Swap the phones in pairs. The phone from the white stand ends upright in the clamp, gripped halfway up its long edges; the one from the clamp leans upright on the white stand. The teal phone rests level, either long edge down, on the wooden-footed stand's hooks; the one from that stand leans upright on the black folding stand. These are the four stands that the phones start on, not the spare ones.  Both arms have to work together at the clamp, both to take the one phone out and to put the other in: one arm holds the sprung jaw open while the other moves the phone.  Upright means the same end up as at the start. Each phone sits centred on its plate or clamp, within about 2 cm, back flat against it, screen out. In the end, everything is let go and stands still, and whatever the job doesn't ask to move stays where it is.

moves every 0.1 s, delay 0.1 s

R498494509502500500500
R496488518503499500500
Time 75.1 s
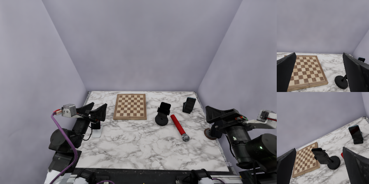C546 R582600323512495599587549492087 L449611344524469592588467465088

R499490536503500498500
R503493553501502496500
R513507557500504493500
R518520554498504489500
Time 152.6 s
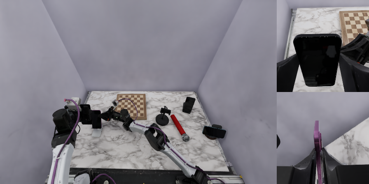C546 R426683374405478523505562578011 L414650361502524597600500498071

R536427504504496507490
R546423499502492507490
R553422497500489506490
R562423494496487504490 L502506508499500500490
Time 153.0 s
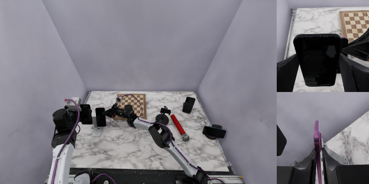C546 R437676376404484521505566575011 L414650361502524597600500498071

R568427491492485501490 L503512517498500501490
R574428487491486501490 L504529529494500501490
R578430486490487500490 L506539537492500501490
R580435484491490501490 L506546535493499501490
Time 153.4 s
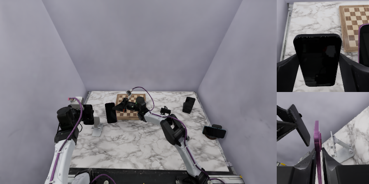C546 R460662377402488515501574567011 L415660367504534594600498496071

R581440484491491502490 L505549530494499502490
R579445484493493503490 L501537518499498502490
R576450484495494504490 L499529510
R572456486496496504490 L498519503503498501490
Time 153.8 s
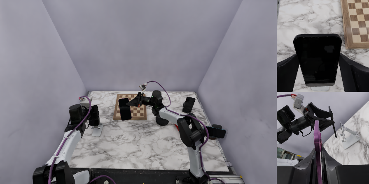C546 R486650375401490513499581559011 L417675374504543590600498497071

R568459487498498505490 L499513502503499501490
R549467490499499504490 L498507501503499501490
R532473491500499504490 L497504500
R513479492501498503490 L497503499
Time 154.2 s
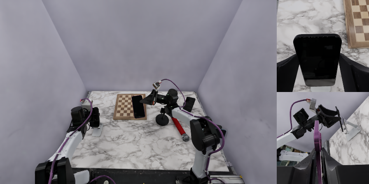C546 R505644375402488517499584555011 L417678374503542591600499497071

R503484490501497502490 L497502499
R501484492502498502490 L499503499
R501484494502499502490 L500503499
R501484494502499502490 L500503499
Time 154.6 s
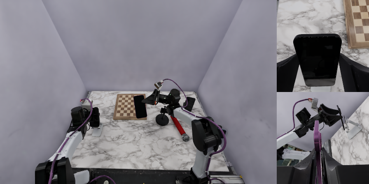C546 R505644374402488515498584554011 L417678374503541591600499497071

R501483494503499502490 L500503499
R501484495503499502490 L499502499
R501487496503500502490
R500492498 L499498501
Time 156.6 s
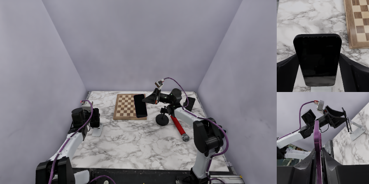C546 R506639372402486514496583556011 L417680374503539592600500496071

L504512504502504500490
L503511501502503500490
L501509499
L502507499501502499490
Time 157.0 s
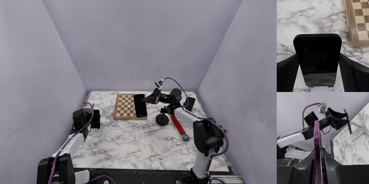C546 R506639372402486514496583556011 L417684373504539592600501495071

L504505500
L505505500
R500502501 L505505500
R500502501 L505505500499502498490
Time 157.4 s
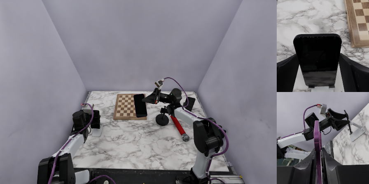C546 R506639372402486514496583556011 L416684373504537593600501495071

L505505500499502499490
L505505500
L504505500
L502505499
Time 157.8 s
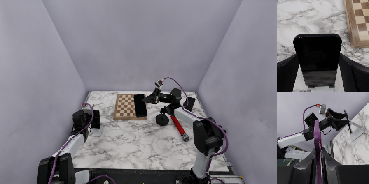C546 R506640373402486514496583556011 L417684374505537593600501495071

L502505499
L502505498
L502505498
L501505498
L501505498
L501504498
L501504498
L501504498
L501504498
L501504498498500499517
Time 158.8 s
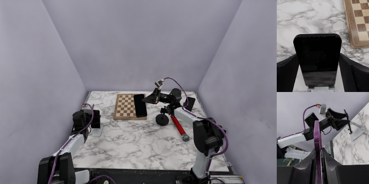C546 R506640373402486514496583555011 L417684374505536593600501494071

L501504498498500499516
L501504498498500499515
hold
L499495501
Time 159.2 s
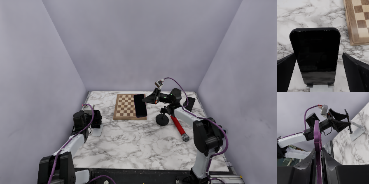C546 R506640373402486514496583555011 L417687373506539592600500493086

L499494502
L499494502
L498494498500500500500
L498495493499500500500
L498492488
L499488485500500500500
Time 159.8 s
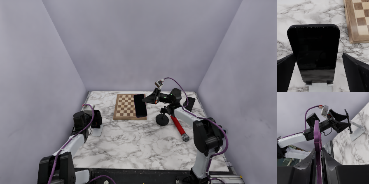C546 R506640373402486514496583555011 L418687371507542591600499493086

L500482479501501500500
L501482474500501498500
L511473473503504491500
L521465474506506484500
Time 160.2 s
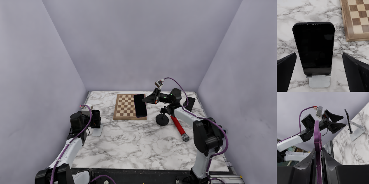C546 R506640373402486514496583555011 L418679366508538592600497492086

L544447486512515473490
L562432496516522465490
L573437506511530457475
L576436512508534454482
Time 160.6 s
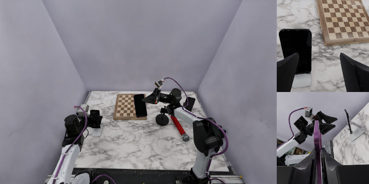C546 R506640373402486514496583555011 L429668362526526593595475480075

L578438515503540454472
L577441513499543456484
L578440509497547462483
L578438505496549466493
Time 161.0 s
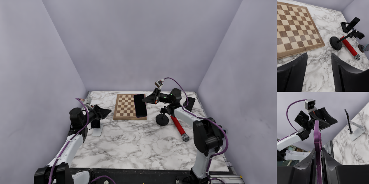C546 R506640373402486514496583555011 L454656369568506573556431453043

L576439502497547473495
L572444501497543478500
L558457502498531485500
L546467504499521489500
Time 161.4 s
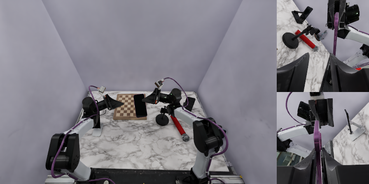C546 R506640373402486514496583555011 L479644373592489536512418445039

L530479505500510494500
L521485508501503497500
L511489506
L505491506503498499500
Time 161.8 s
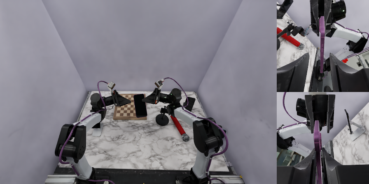C546 R506640373402486514496583555011 L487640372595486526503416445039

L501494508503497499500
L500494508503497499500
L500494508503497499500
L500494508503497499500
L500495508502497499500
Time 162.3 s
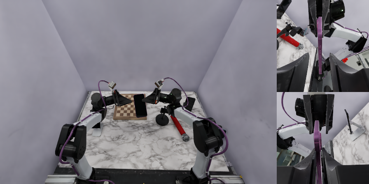C546 R506640373402486514496583555011 L488640373595485526503417445039

L500497506502497499500
L500499504
hold
hold
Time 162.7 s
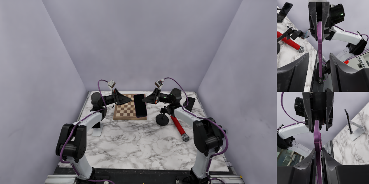C546 R506640373402486514496583555011 L487639374594484529503417444039

hold
hold
hold
L502500500
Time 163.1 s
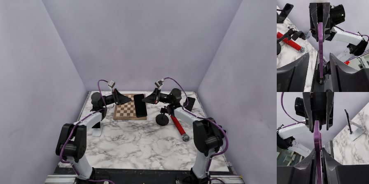C546 R506640373402486514496583555011 L487639375594484529504417444039

L505499501
L511498503
L516496505
L519496507
L520497508
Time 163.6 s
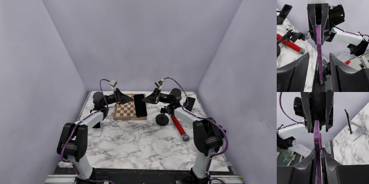C546 R506640373402486514496583555011 L492637375595483527502419441039

L515499508497500501500
L511500506497500501500
L505502504497500501500
L502503503497499501500
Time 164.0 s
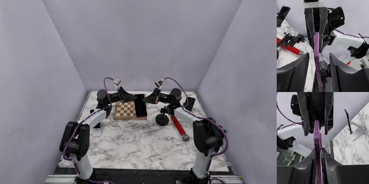C546 R506640373402486514496583555011 L496636376595483527502419441039

L501503502497500501500
L500502502
hold
hold
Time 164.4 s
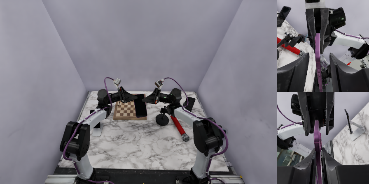C546 R506640373402486514496583555011 L497637377595484527503419442039

hold
hold
hold
hold
